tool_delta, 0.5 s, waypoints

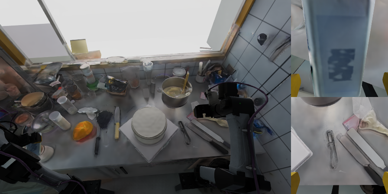R 309 566 364, -4 88 47, 100 1 5, 93. L -707 709 249, -4 99 10, 87 -2 50, 93. Camera 880, -3 76 65, 100 3 0

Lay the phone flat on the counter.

L509498531501505502500
